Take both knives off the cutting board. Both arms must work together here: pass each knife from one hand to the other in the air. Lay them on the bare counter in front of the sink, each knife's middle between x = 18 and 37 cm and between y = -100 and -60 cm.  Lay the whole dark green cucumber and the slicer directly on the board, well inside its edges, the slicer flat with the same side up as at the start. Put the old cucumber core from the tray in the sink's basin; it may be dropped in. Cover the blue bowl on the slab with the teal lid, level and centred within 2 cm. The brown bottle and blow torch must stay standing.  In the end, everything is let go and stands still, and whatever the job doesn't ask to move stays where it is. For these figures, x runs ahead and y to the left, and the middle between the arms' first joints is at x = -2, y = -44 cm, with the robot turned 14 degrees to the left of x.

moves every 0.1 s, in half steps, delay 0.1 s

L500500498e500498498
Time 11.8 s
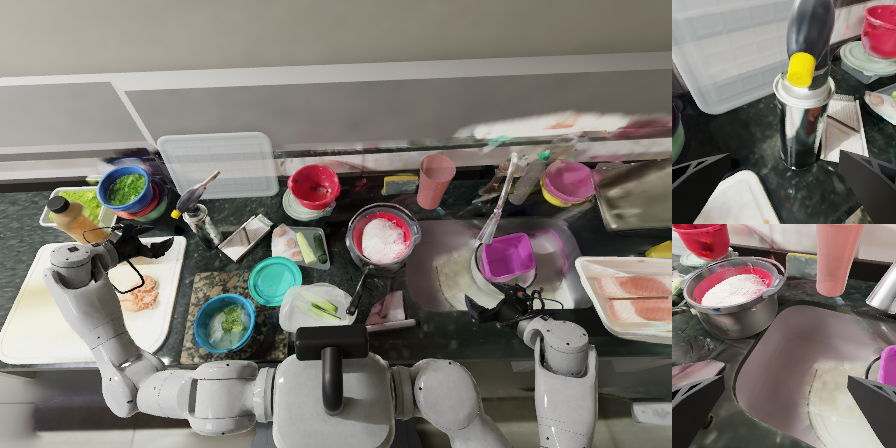C559 R599738340465558574591503542089e598706218 L371736386539560570588499453090e387726279

L504500496498502500500e496494494
L508500492496504498500e492488490
L513502489494504498500e489482483
L515506483492504496500e487478477
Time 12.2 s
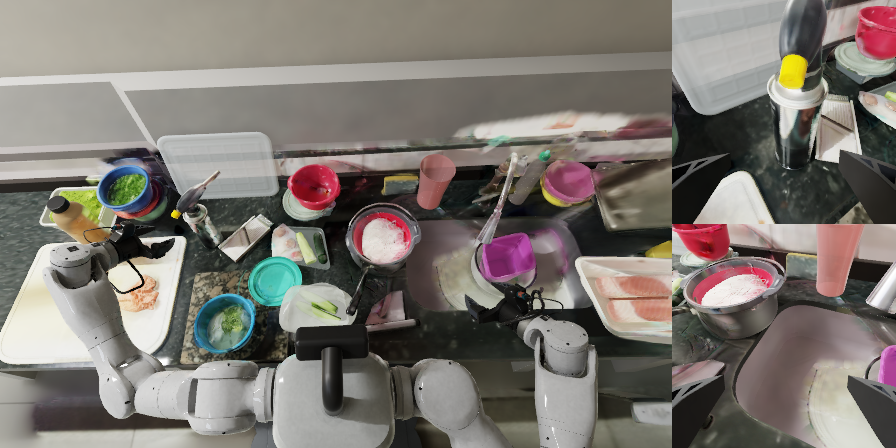C559 R599738340465558574591503542089e598706218 L373736385541560568587496451090e385724277

L521508479490508496500e483470475
L525510477488508495500e481462475
L529512473486508493500e481456475
L535516472482510491500e481450477
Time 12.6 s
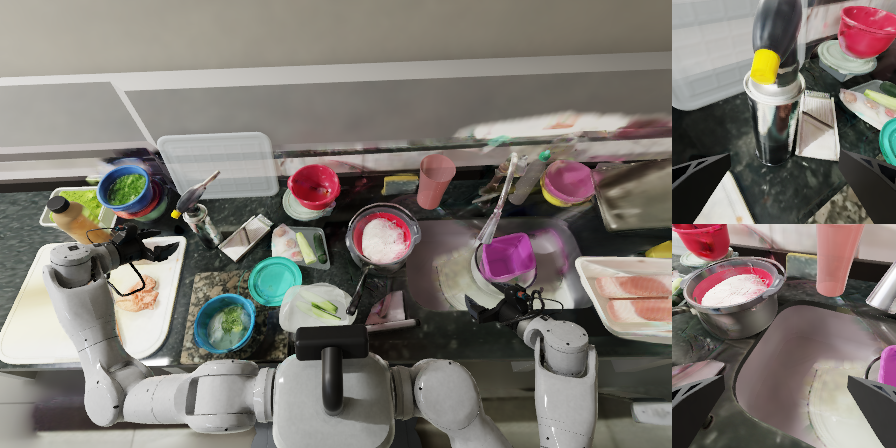C559 R599738340465558574591503542089e598706218 L379736380549561562583488446090e382717273

L539520470478510491500e483444483
L543520470476508489500e483440487
L549520470475508487500e486436491
L551526468471508487500e488434499
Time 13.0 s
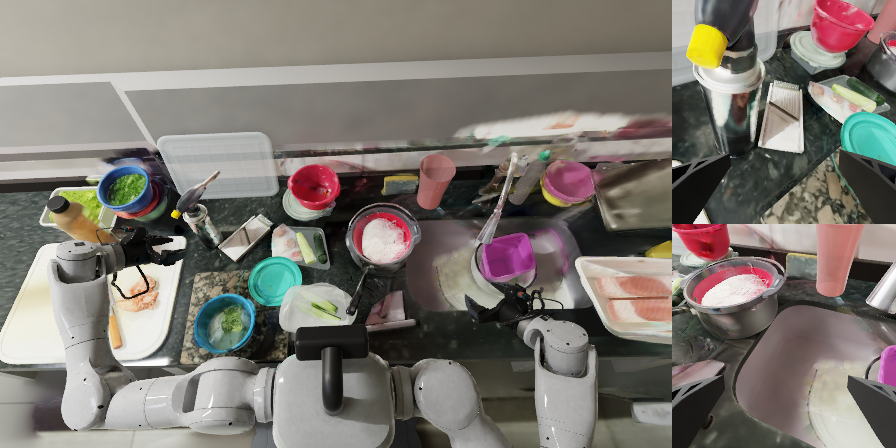C559 R599738340465558574591503542089e598706218 L389738375559564550578472444090e379706270

L553528468469506485500e492432506
L555528470469504485500e493432514
L557534471467504484500e497434522
L559538471465502482500e501436530
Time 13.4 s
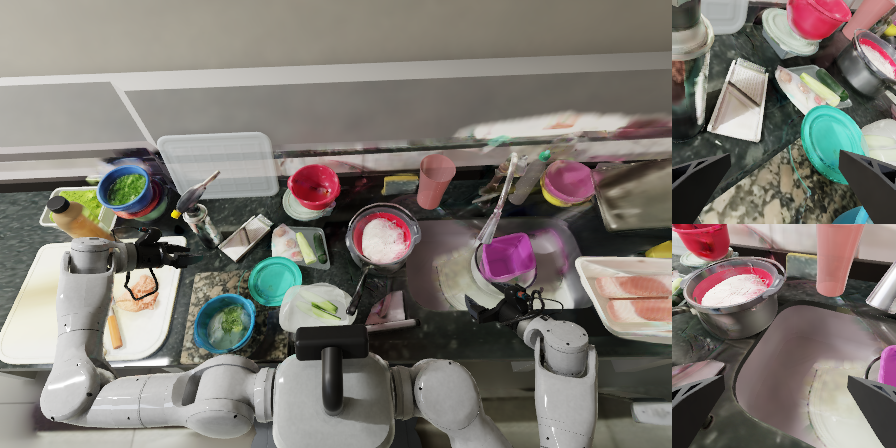C559 R599738340465558574591503542089e598706218 L400742370569563535571451449090e378693272

L557542471463500484500e504440536
L553536474463498486500e508446540
L553534478465496486500e512452547
L551544476465496486500e514460549
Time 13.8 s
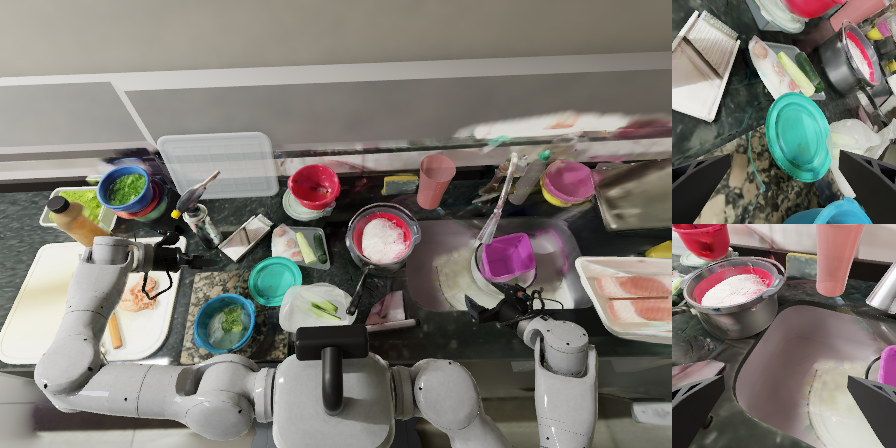C559 R599738340465558574591503542089e598706218 L412748366577561521564431466090e379682280

L547542478464494488500e516468553
L543544480464494490500e518474553
L541542480468494491500e518480551
L535540484472494493500e518486547
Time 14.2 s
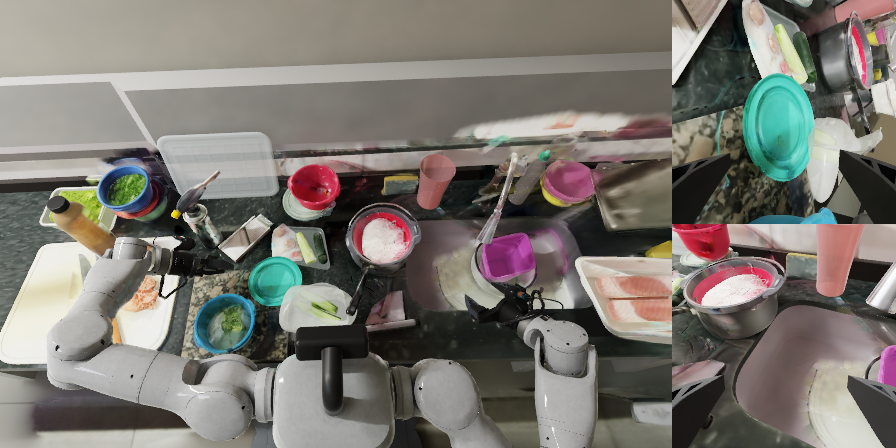C559 R599738340465558574591503542089e598706218 L422755363582557512558420486090e382676289

L531538483474494495500e516490541
L527532485478494495500e514494535
L521528487482496495500e513496529
L514522491486496497500e511498523
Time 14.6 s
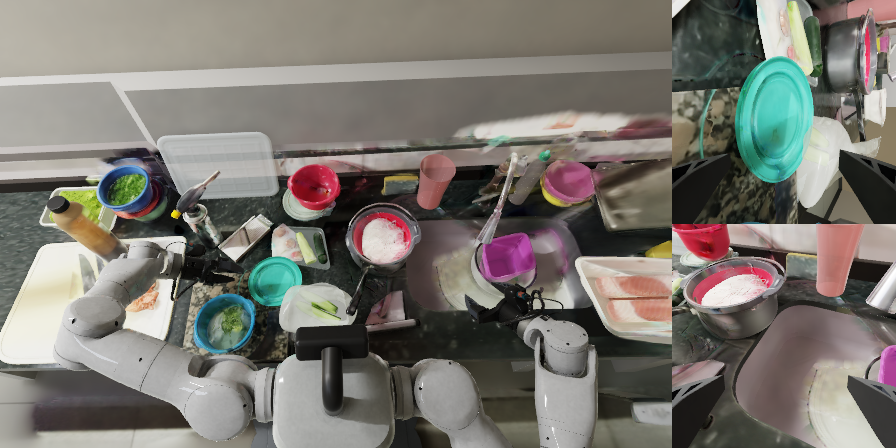C559 R599738340465558574591503542089e598706218 L427761361584554507554416501090e385674296

L508514494492498500500e505498512
L504506494e502498504
L502502498
hold
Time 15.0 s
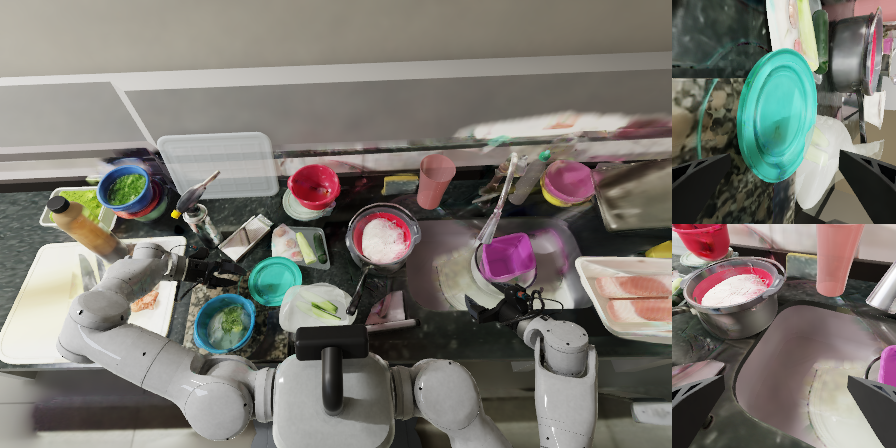C559 R599738340465558574591503542089e598706218 L428763360584554506554416504090e386674298

hold
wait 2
L502508502500500500460
L504518504500500500460
L506530504500500500466
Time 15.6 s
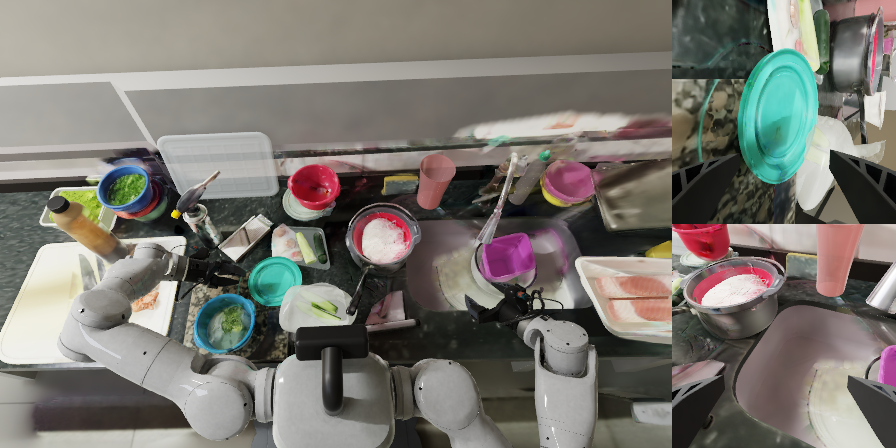C559 R599738340465558574591503542089e598706218 L428764361584554507554416504057e386675300

L506536504498500500485e518508537
L506534504498500500495e518506539
L502528500
L502522498
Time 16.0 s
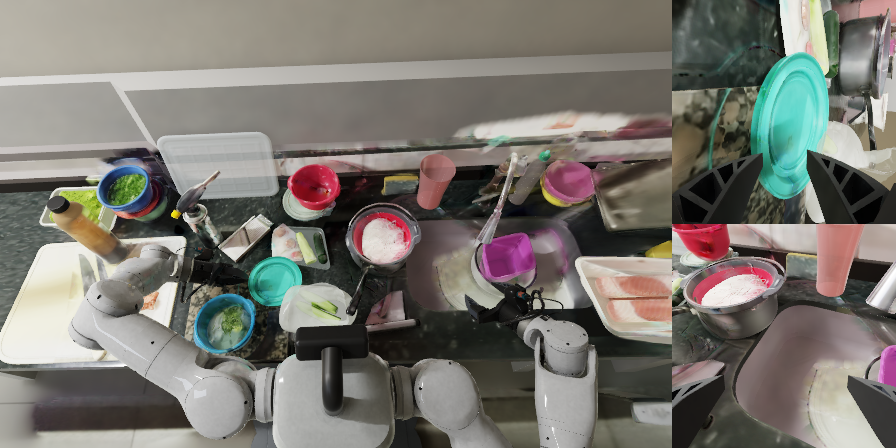C559 R599738340465558574591503542089e598706218 L429770362584554507554416504042e389677305

L504518502
L504516502
L502510500
L500506500
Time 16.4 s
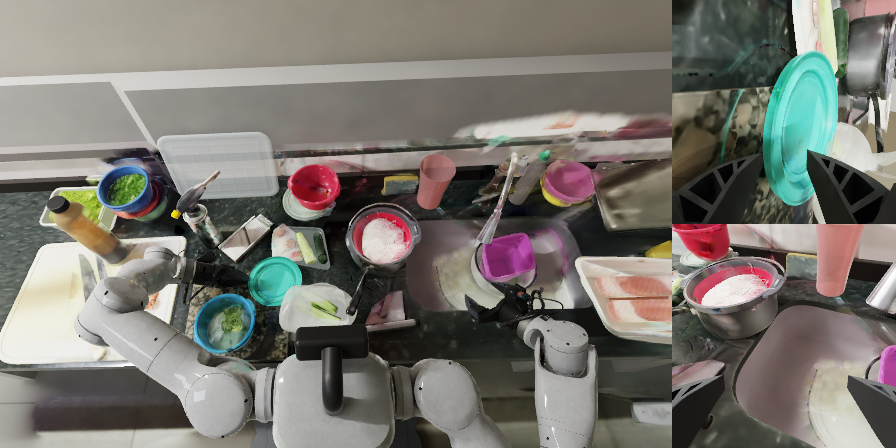C559 R599738340465558574591503542089e598706218 L430773362584554506554416504042e389678307

L500504502e507498512
L502504502e509496512
L500508498
L500508498
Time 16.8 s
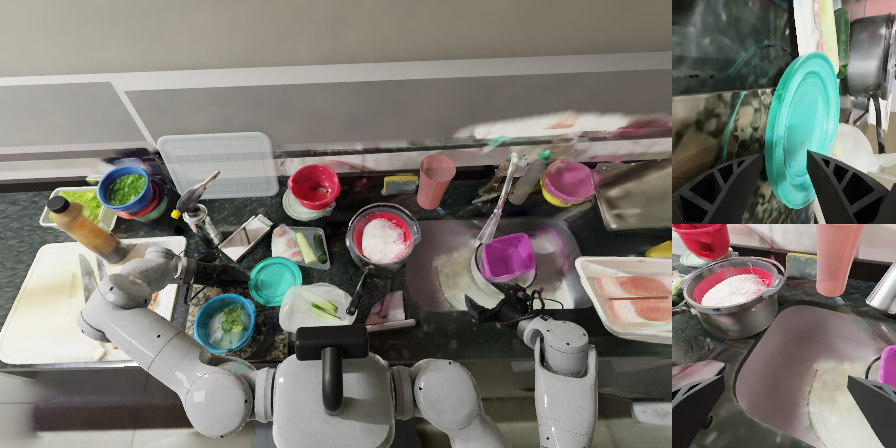C559 R599738340465558574591503542089e598706218 L430774362584554506554416504042e390678309

L500506498
L502504500
L502506500
L500506500
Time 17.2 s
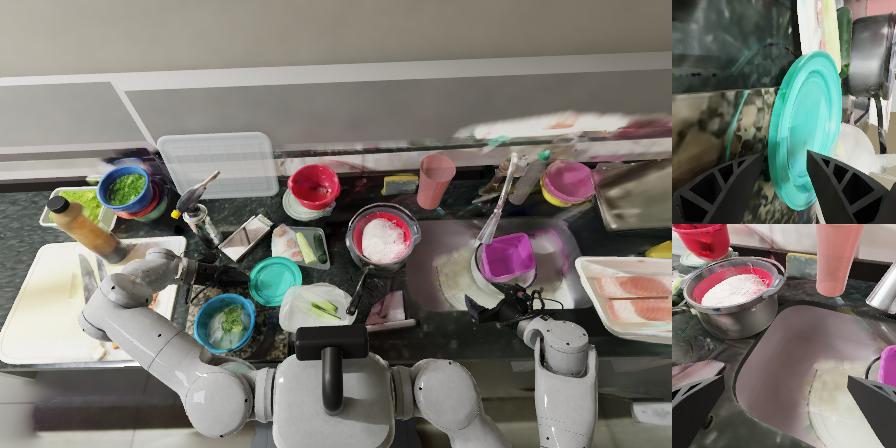C559 R599738340465558574591503542089e598706218 L431774363584554507553416504042e391679309

L498506498
L498506496
L498506496
L498506496
L498506496
L498506496
L498506496
L498506496
L498506496
L498506496
L498506496
L498506496
L498506496
L500502498
L502500498
L506500498
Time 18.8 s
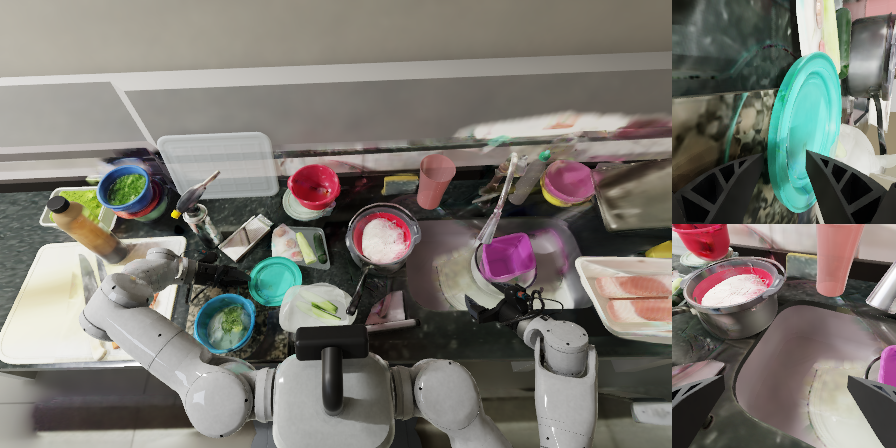C559 R599738340465558574591503542089e598706218 L431774363584554507554416504041e391679309

L508500496
L510500498
L510500498
L510500498
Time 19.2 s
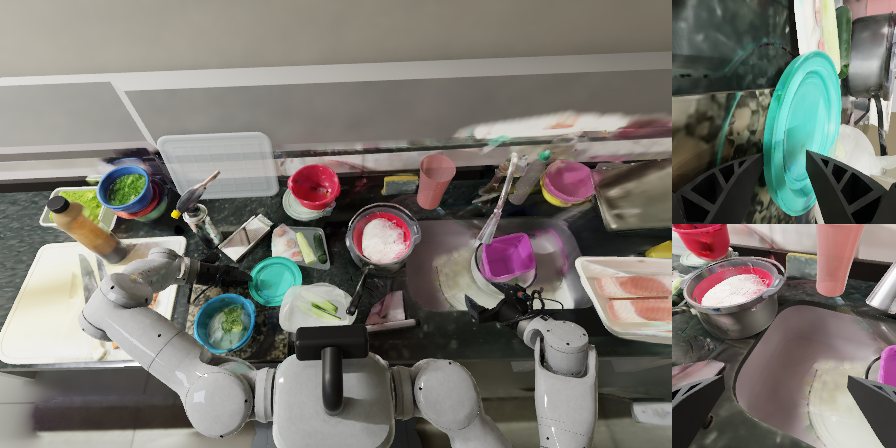C559 R599738340465558574591503542089e598706218 L432774363584554507554416504041e391678309

L510500498
L510500500
L510500500
L508500500500502500460
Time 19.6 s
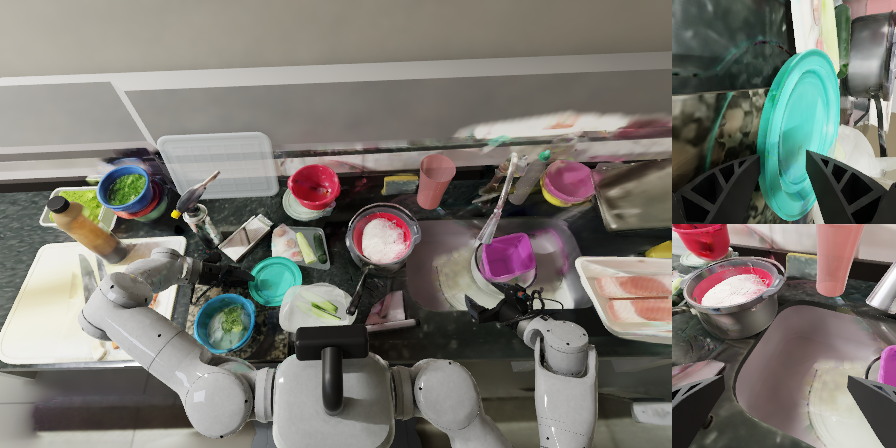C559 R599738340465558574591503542089e598706218 L434774363584554507554416504041e391678309

L504500498500502500460
L502498500500500500473
L502496502500500500486
L502496502500500500486
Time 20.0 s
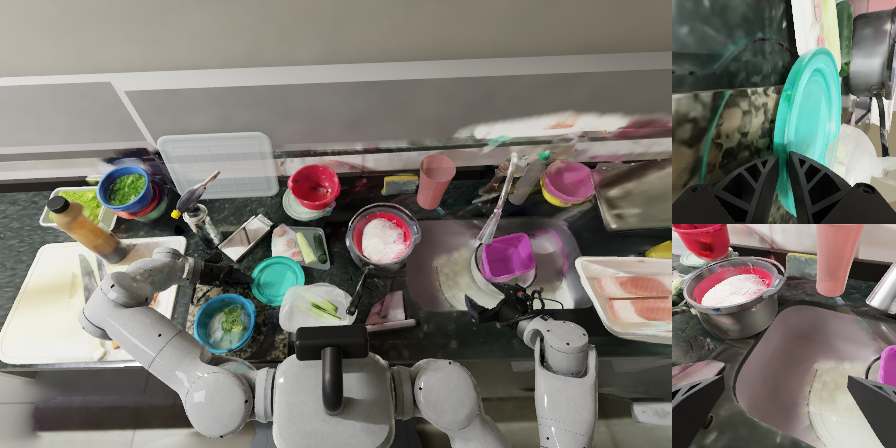C559 R599738340465558574591503542089e598706218 L435775362584555506554416504014e391678310

L500496502500500500486
L490492506
L479488511
L469486517
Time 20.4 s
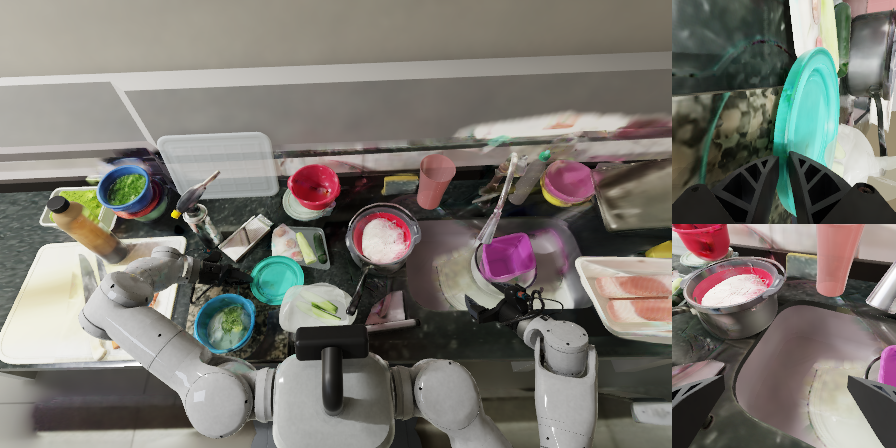C559 R599738340465558574591503542089e598706218 L433773364584554506554416504014e391678310

L469486517
L473488515
L479490511
L484492509
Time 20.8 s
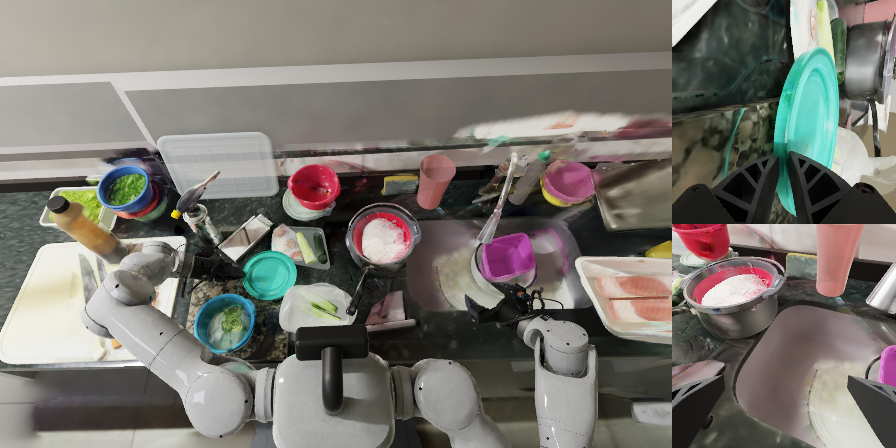C559 R599738340465558574591503542089e598706218 L427771366584554506554416504014e392678311

L488494507
L490486508
L492476506
L494480506
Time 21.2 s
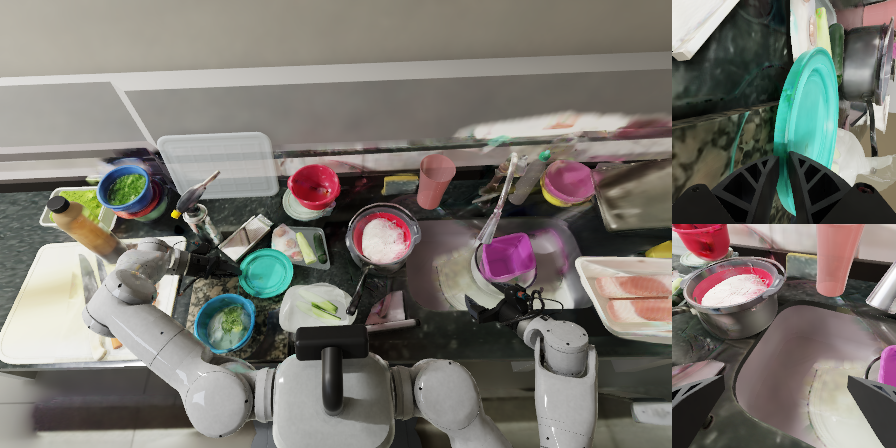C559 R599738340465558574591503542089e598706218 L425768367584555506554416505014e392678311

L498492504
hold
hold
L498494500500498498490e498496496
L496482498500492494490e496486490
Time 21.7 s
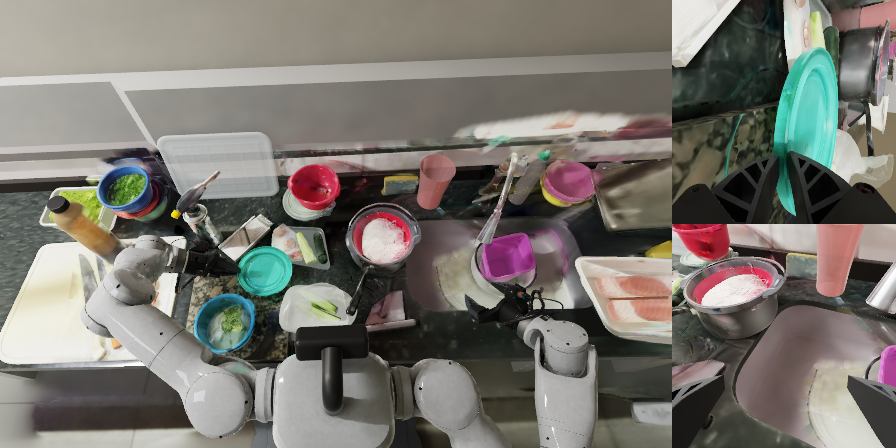C559 R599738340465558574591503542089e598706218 L425767368584554506554416504014e392676310

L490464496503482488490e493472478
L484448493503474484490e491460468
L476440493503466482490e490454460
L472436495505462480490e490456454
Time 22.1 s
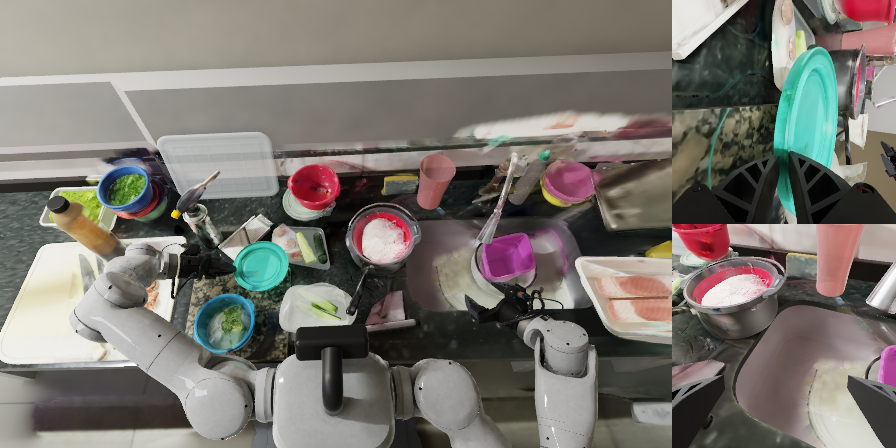C559 R599738340465558574591503542089e598706218 L422758367586545522543411512001e391671305

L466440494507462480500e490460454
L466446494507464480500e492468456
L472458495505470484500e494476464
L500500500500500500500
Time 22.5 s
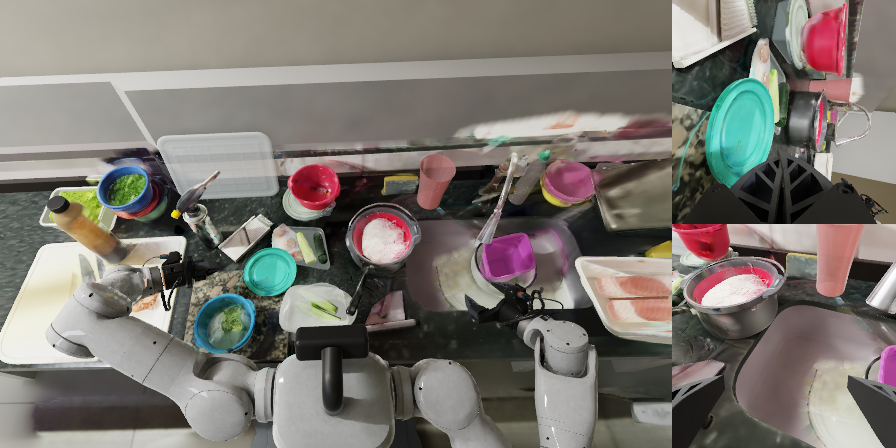C559 R599738340465558574591503542089e598706218 L415748365583533545528406518000e389665298

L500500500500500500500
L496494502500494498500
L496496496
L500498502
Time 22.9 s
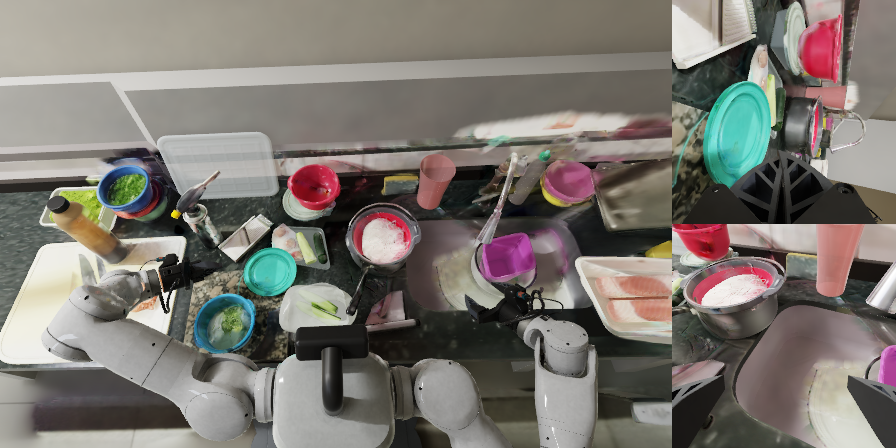C559 R599738340465558574591503542089e598706218 L415748365583533545528406518000e389664297

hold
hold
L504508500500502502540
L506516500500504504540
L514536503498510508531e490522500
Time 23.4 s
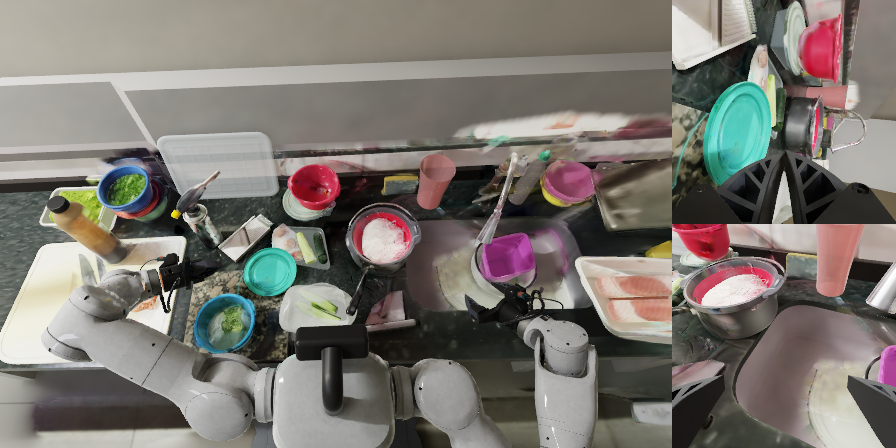C559 R599738340465558574591503542089e598706218 L416749365583534544529406518030e389665297

L522552503495516514511e492528508
L526556503495516514500
L524556503495516514500
L520552501495514512500
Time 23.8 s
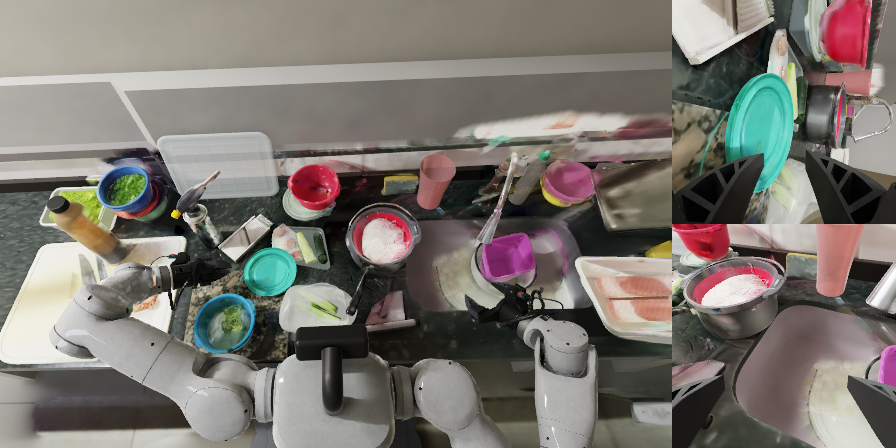C559 R599738340465558574591503542089e598706218 L420760366583544533541410517041e388669300

L512532499498508508500
L510528498498508508500
L512526501498508508500
L512524501498508506500
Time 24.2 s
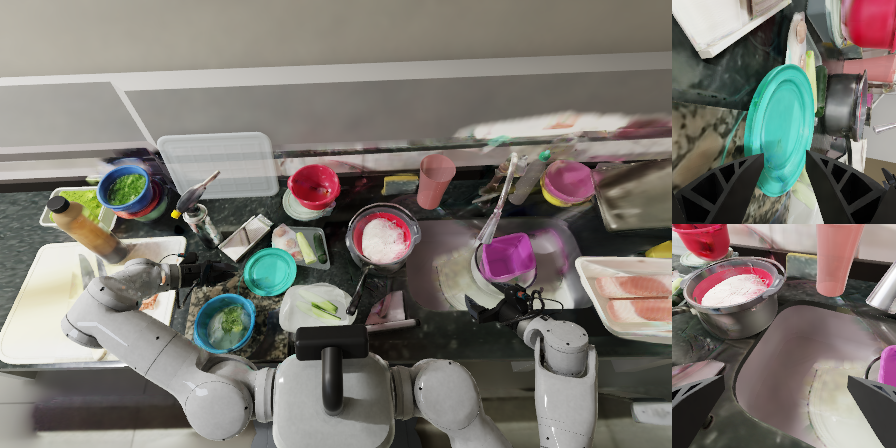C559 R599738340465558574591503542089e598706218 L423766367582549528547413516041e390671305

L508520500498506504500
L506516500498504504500
L506514500500504504500
L506514500500504504500
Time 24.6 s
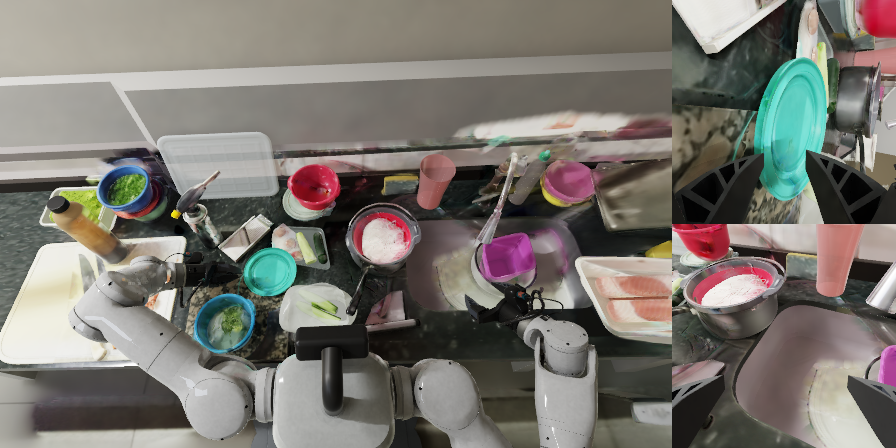C559 R599738340465558574591503542089e598706218 L424769367582552525549414515041e391672308

L506514500498504504500
L506514500498504504500
L504508500
hold
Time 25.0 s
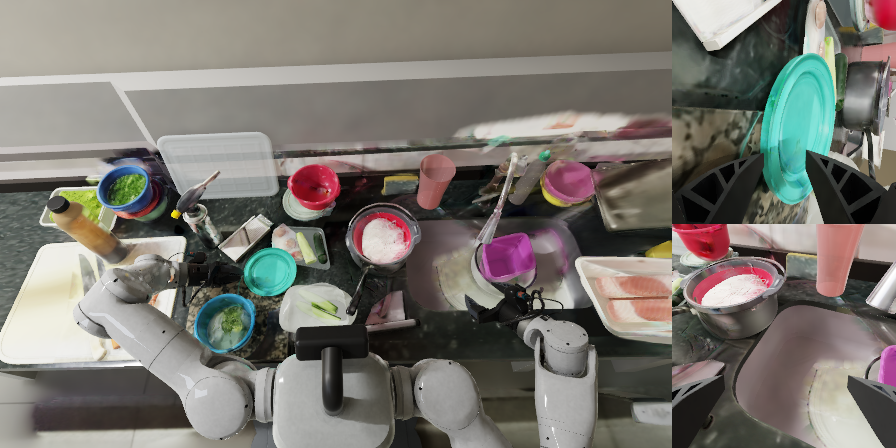C559 R599738340465558574591503542089e598706218 L425772366581554522552416515041e392673309

hold
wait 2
L504504502
L506508502
L508512502
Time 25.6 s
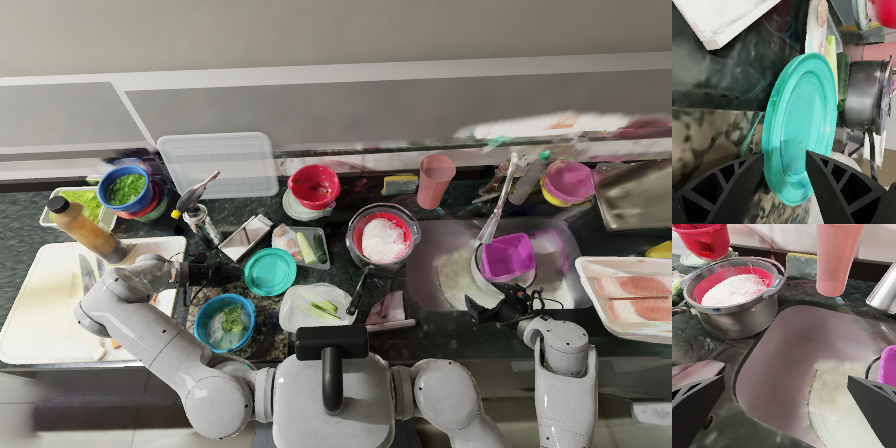C559 R599738340465558574591503542089e598706218 L426773367581554522552416515041e393673310

L508512500
L508506500
L510502500
L512500503
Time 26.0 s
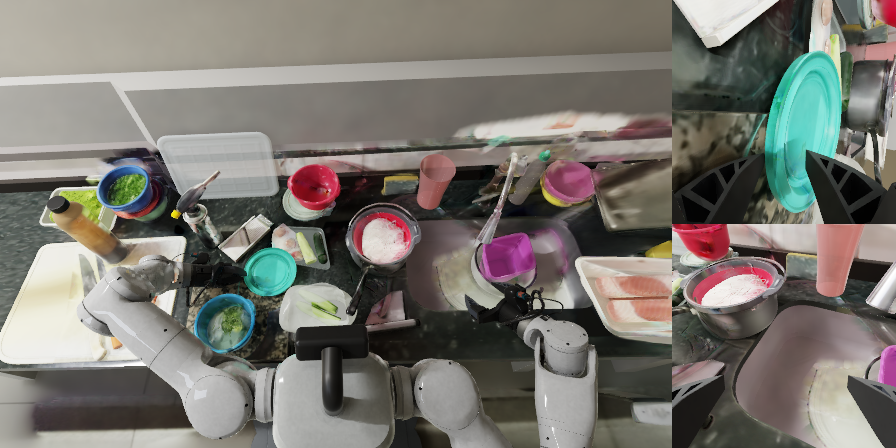C559 R599738340465558574591503542089e598706218 L427774367581554522552416515041e393674311

L512500503
L510500502
L510500502
L510500502
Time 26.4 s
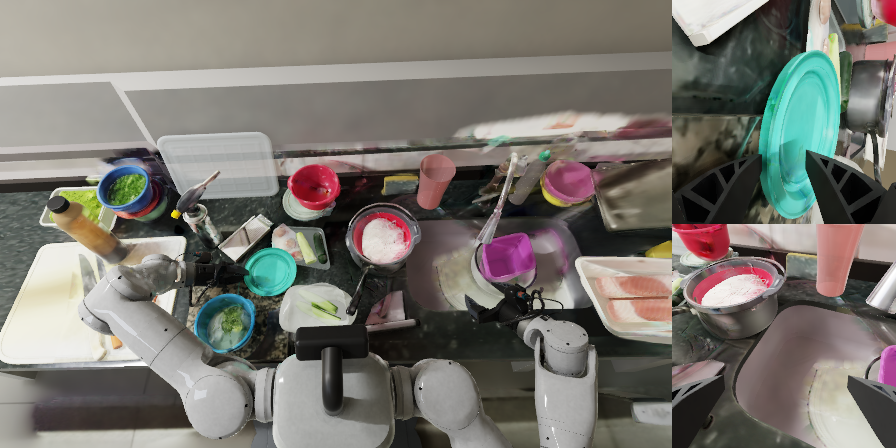C559 R599738340465558574591503542089e598706218 L429774368581554522552416515041e393674311

L512498501
L508498500500500500460
L504498500502500500460
L500498500502500500474
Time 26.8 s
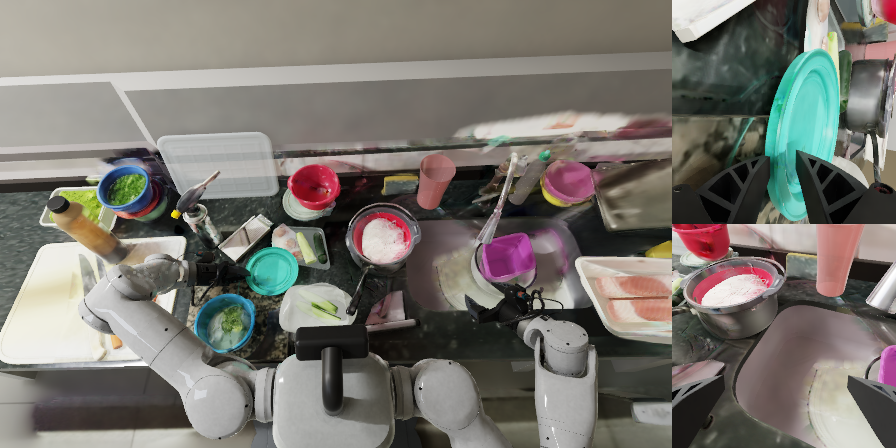C559 R599738340465558574591503542089e598706218 L431774368581554523552416514014e394673311

L500500500500500500486
L500500500498500500486
L500500498498500500487
L498494500
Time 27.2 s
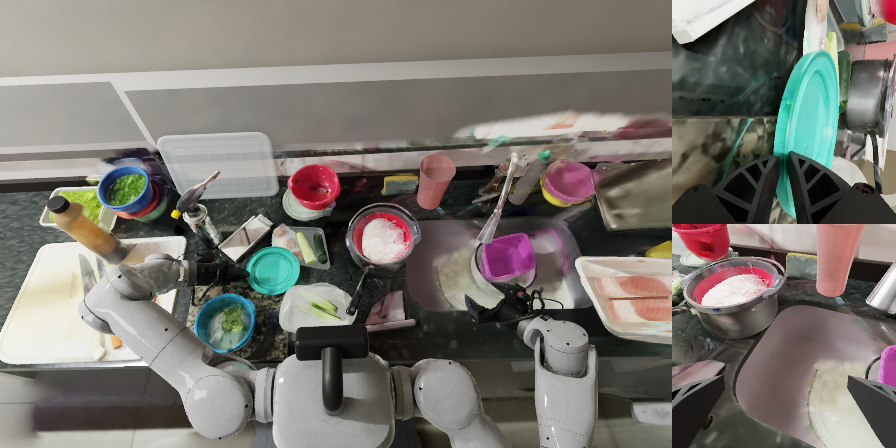C559 R599738340465558574591503542089e598706218 L431774368581554522552416514014e394673311

L496486502
L496472504
L496462504
L498466504
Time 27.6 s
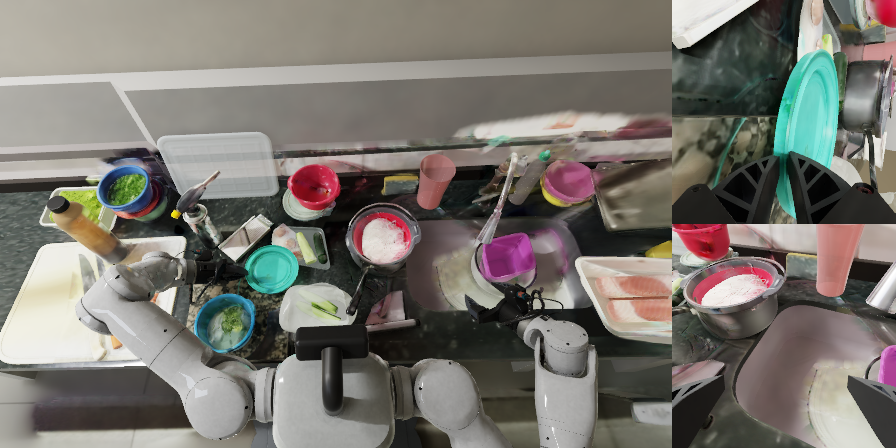C559 R599738340465558574591503542089e598706218 L429770368581554522552416515014e394671310

L500476504
L502488500
L502494500
hold
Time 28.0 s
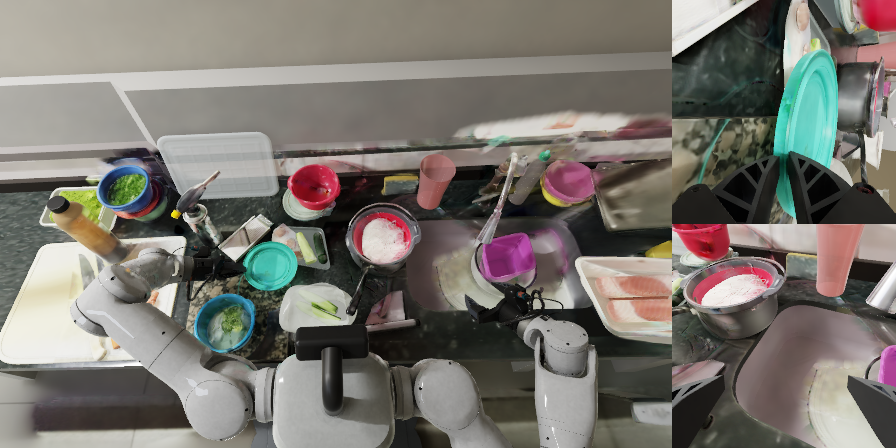C559 R599738340465558574591503542089e598706218 L429767369581554523552416514014e394668309

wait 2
L496490494500498498490e498494494
L483468483502492494490e497476478
L469440473504482490490e494456458
L461422466507474486490e493444440
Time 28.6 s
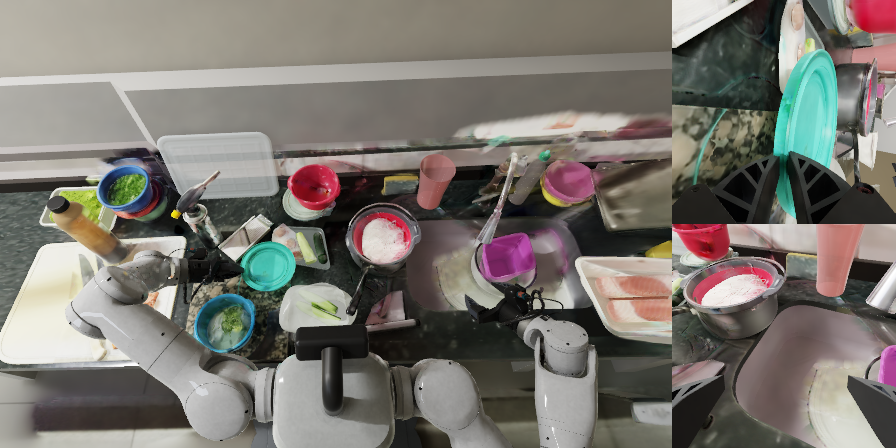C559 R599738340465558574591503542089e598706218 L426761365581551527548414517014e393664304

L463416466509472482490e493446432
L469426471509472482490e495458438
L481450481507480488490e496474456
L492476494504492494490e497490480
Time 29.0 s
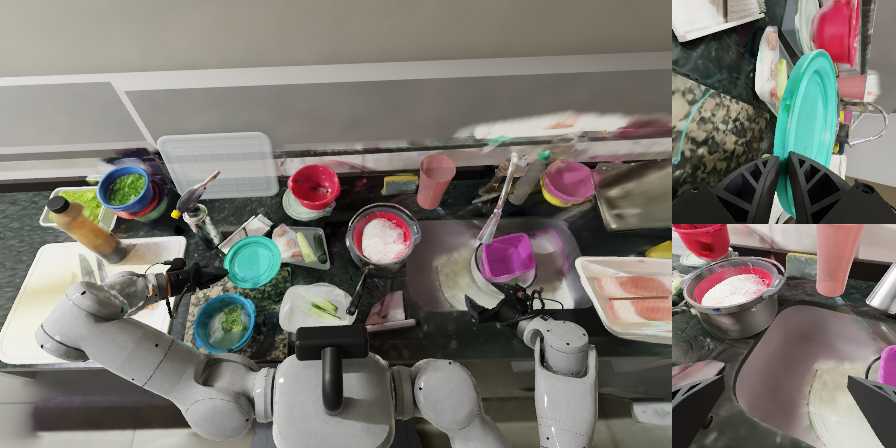C559 R599738340465558574591503542089e598706218 L420748359580541544536409521014e392656295

L498490502
hold
hold
hold
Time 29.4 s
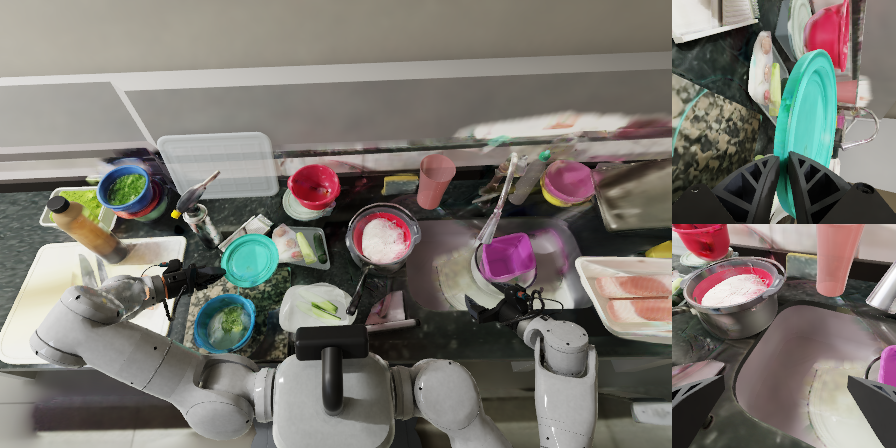C559 R599738340465558574591503542089e598706218 L420747359580540545535408520014e392654292

L494500496e498498496
L481498477500500504490e499492484
L464496452500500508490e499484468
L455492432500498510490e498478452
L450492416500498510490e499476440
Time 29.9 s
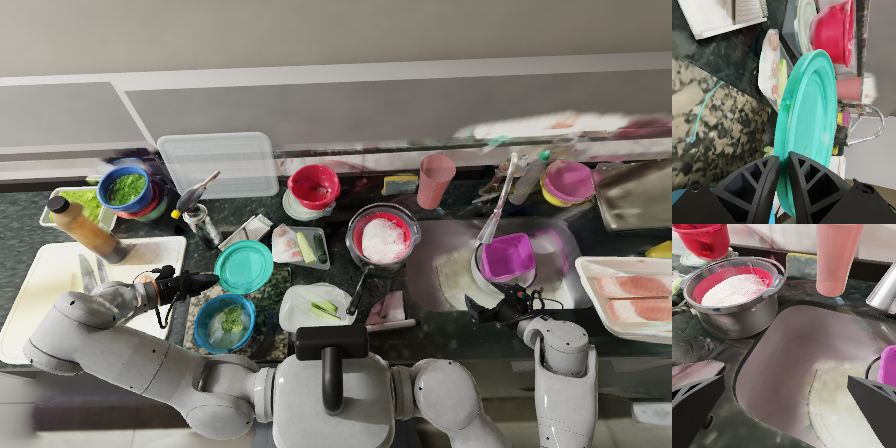C559 R599738340465558574591503542089e598706218 L414747349578544544539410521014e392652287

L452490404500498508490e499480432
L460492400500496504490e499484428
L474492399500494500490e499488426
L486496405498494498490e501494430
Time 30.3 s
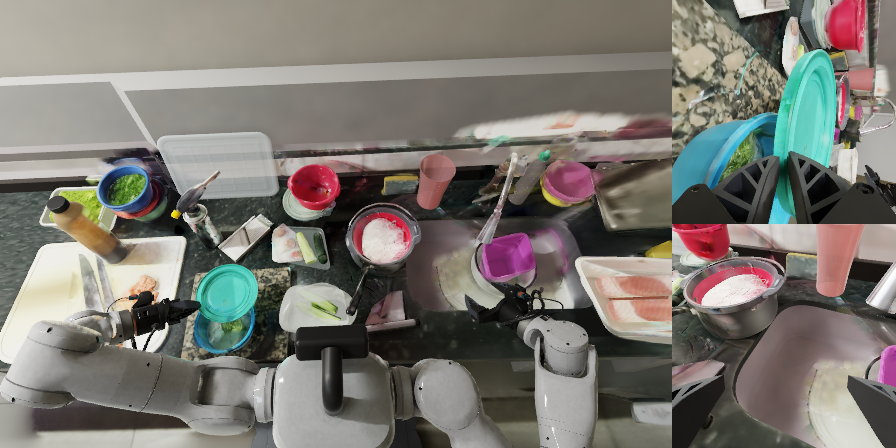C559 R599738340465558574591503542089e598706218 L406746328575548545542412523014e392649274

L496498420500496496490e501500440
L503498442502498496490e500502454
L504498466e499502470
L503498488e501502488
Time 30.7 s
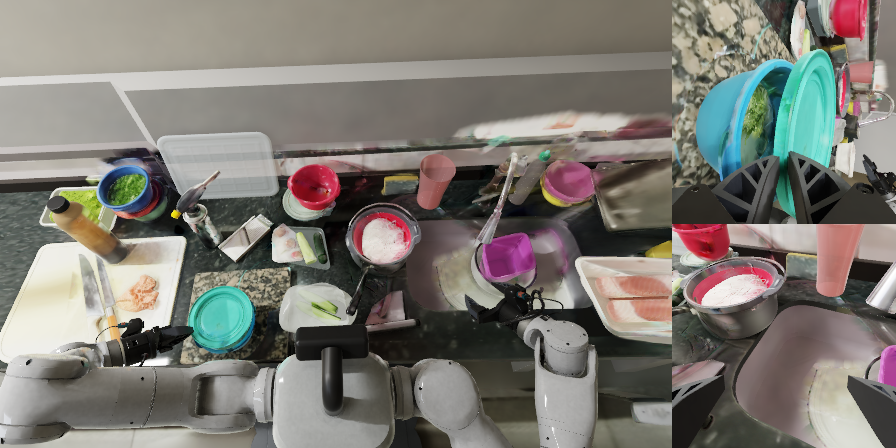C559 R599738340465558574591503542089e598706218 L405746315576547546540412524014e392649265

hold
hold
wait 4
L500508500
L500518500
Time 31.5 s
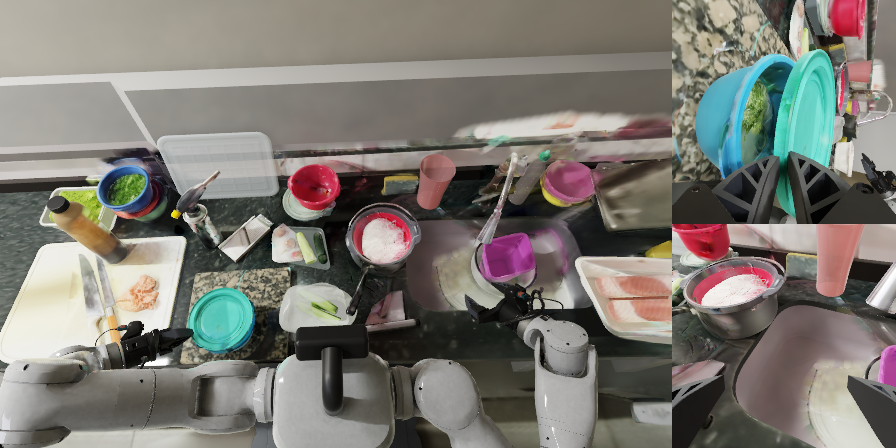C559 R599738340465558574591503542089e598706218 L405746314576546546540411523013e392649264

L500524500
L500524500
L500518500e489520481
L500512500e491516478
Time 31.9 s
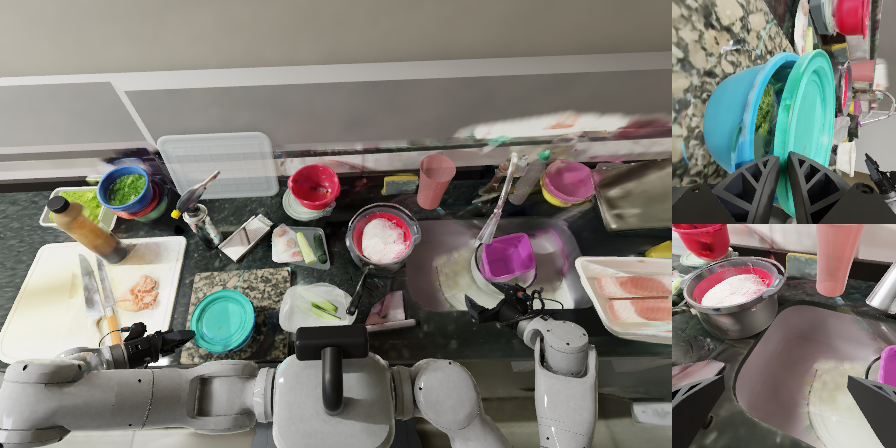C559 R599738340465558574591503542089e598706218 L406751314576547545540412524013e390652263

L500504504
L498506502
L498508500
L500508500
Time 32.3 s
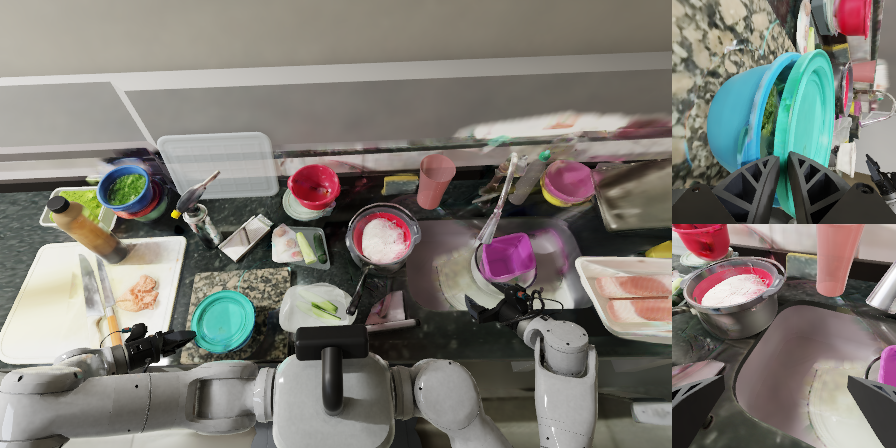C559 R599738340465558574591503542089e598706218 L405752314576546546540411524013e389653261

L500504500500500498514
L500502500500500498507e496506490
Le498504490
hold
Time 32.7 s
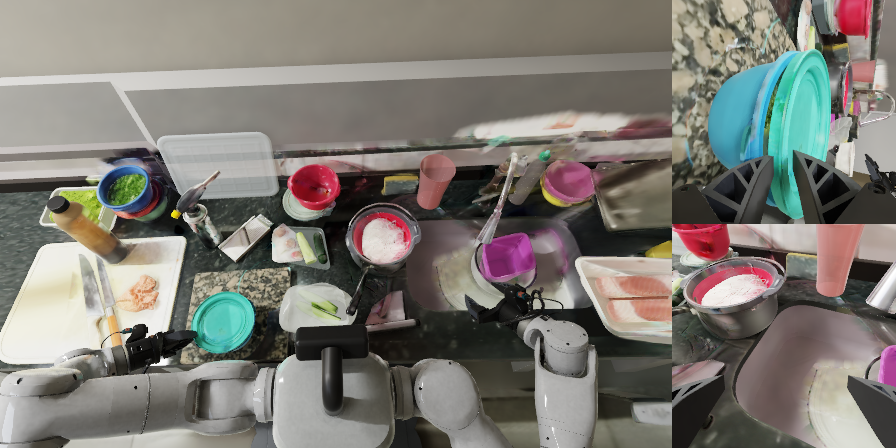C559 R599738340465558574591503542089e598706218 L406752314576546546539411524020e389654260

hold
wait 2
L496500498
L494502496
L496500498500500500524
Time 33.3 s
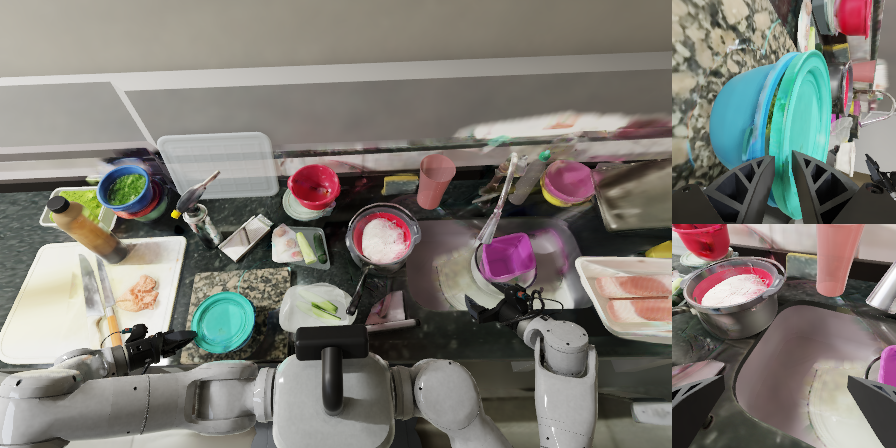C559 R599738340465558574591503542089e598706218 L405752314576546546539411524020e388655260

L500500500500500500524
L500498500500500500514
hold
hold
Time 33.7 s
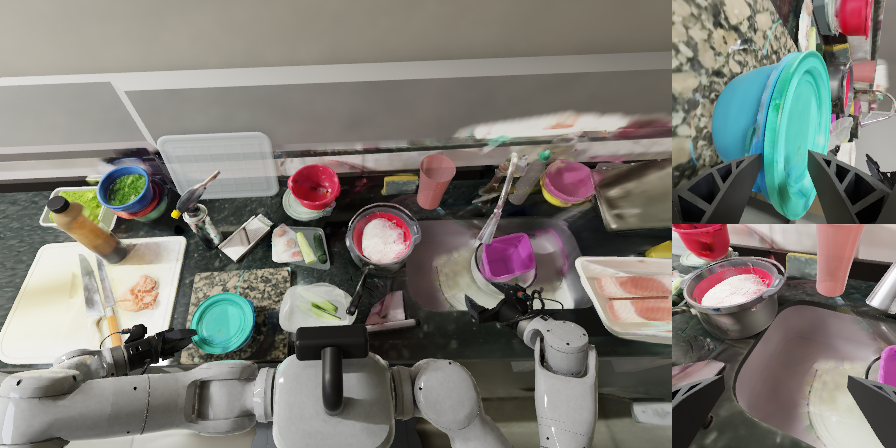C559 R599738340465558574591503542089e598706218 L405752314576546546539411524044e388655260

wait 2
L494496496
L488492491
L480492489e503502482
L480492489e503502480
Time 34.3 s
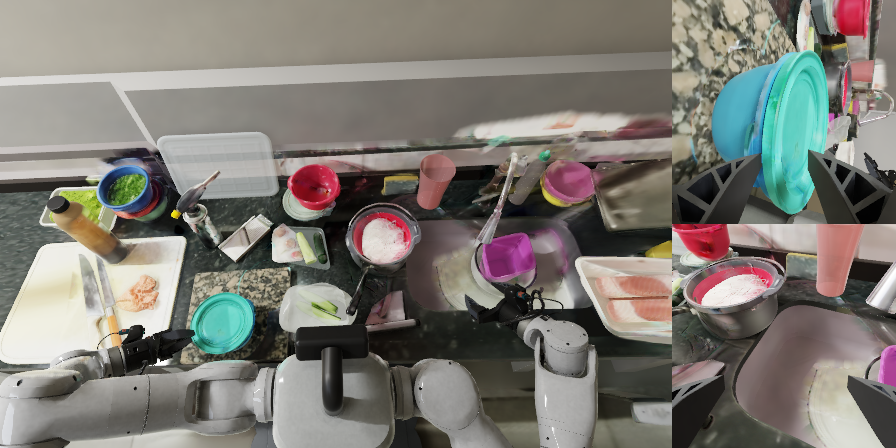C559 R599738340465558574591503542089e598706218 L403751312576546545539411524044e389655259

L482490495
L484492493
L486494493
L490496496
